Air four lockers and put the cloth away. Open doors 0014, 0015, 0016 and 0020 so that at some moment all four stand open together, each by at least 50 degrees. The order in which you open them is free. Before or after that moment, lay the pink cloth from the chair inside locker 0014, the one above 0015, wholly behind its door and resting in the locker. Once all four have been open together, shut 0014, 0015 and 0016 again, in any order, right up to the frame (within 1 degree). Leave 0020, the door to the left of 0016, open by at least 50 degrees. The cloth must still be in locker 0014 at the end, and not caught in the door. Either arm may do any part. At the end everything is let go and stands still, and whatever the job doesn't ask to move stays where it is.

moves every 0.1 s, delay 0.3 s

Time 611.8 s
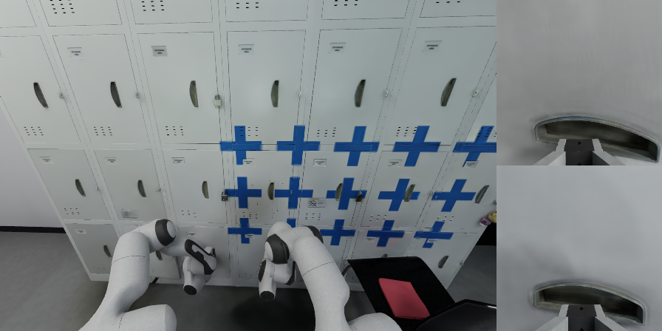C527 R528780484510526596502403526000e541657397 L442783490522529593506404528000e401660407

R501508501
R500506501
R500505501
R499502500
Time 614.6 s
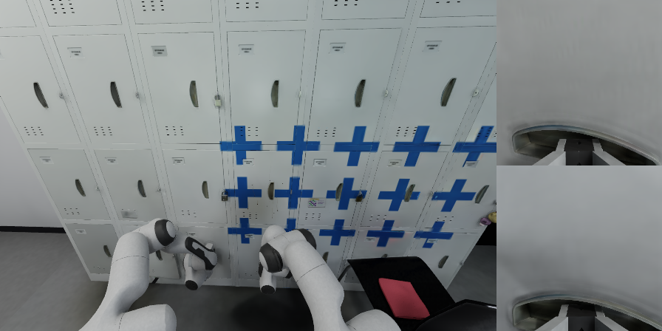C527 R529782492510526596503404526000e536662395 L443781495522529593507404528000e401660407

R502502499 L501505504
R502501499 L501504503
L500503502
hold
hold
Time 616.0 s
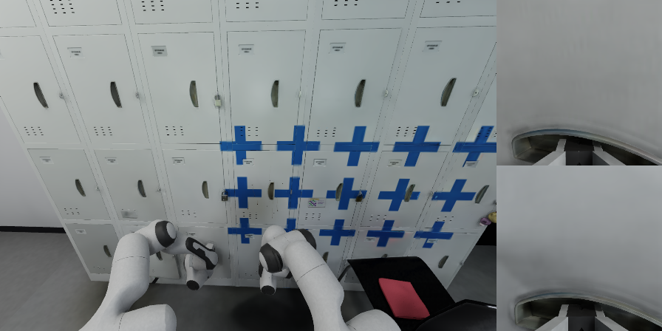C527 R529782492510527596503404526000e535662395 L443782496521529593506404529000e401662407

R516500486500508499500 L515499486500508500500
R516500479500513499500 L515499478500513500500
R516500472500515499500 L514499470500517500500
R513501462499519498500 L511499458499522499500
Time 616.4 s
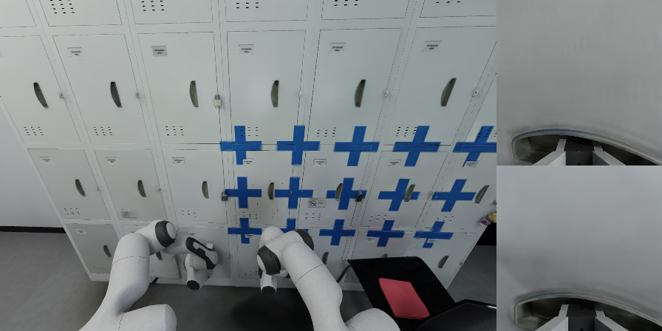C527 R529782492509526596503403526000e533663394 L443782496520529593506404529000e401662407

R511501454498522497500 L508499448498525499500
R507501449496524497500 L504499441498527498500
R504501447496525497500 L500499439497528498500
R500500448496524497500 L496497439497527498500e498473496
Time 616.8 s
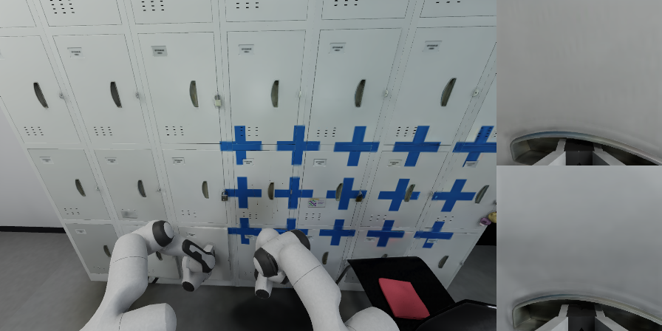C527 R529782487522524595509403522000e530662392 L443782492531528591511404526000e398662406

R498500450496524497500 L492496441497526498500e499474496
R495500452495523498500 L488495443497525498500
R493500453495523498500 L485494445496524498500
R490500455495523498500 L481494447496523498500
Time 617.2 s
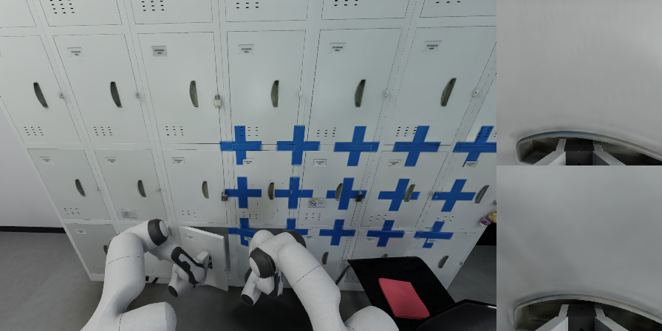C527 R526782475543524587514403519000e526660390 L440784479552528581518404522000e394658405

R489499457496523497500 L478493449496522498500
R488499461496523497500 L475493451496521498500
R488499464497523495500 L473493454496520498500
R496499473497518495500 L481492463496515498500
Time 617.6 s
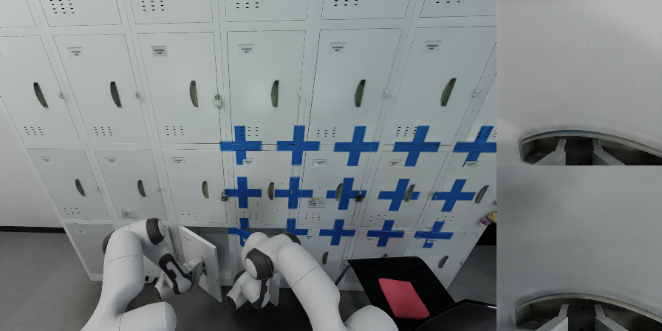C527 R519782463560526576520404518000e522660387 L433784468568528567523404517000e391655404

R496499475497516494500 L482492467495512498500
R496499476497515495500 L483491471495511498500
R494499475497515495500 L483490472495512498500
R496499476497513495500 L487490475495510497500
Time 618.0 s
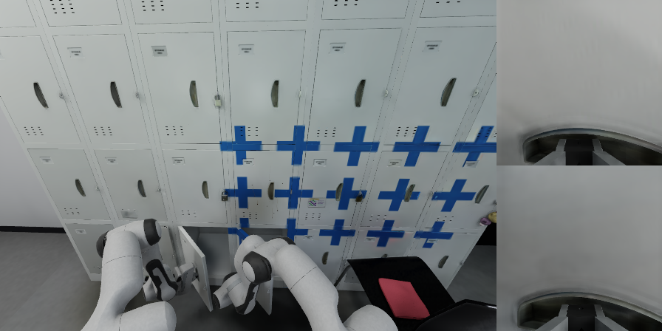C527 R511782456572528564524404515000e519663385 L425784459578529556526404513000e388654402

R496499480496510495500 L490490480495508497500
R497499484496509495500 L492490484495507497500
R499499489496507495500 L494490489496506497500
R499499492496506496500 L494490493496505497500
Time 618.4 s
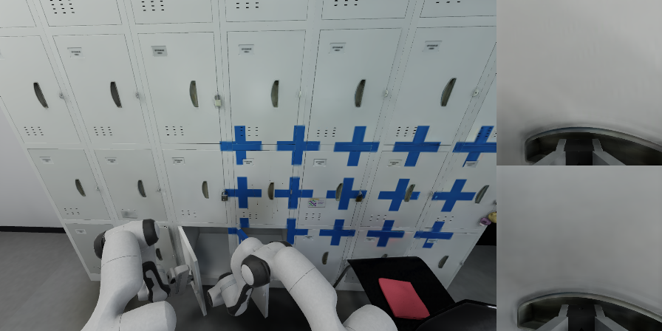C527 R508782453578527557525404512000e518666384 L420784455581530550528405511000e387653402

R498499496496505496500 L494490496496504496500
R497499498496504496500 L493491499496504496500
R495499501496503497500 L492492501496503497500
R494499501496502497500 L492493500495503497500
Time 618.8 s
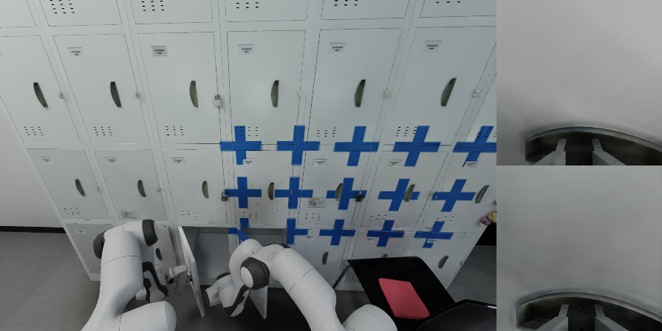C527 R507782452580526553524404511000e517668384 L418784455583530547528405511000e386653401

R494498501496502498500 L493494498495503497500
R494498500496502498500 L494494496495503497500
R494497499496501498500 L494494496496503497500
R495497498496501498500 L495494496496503498500
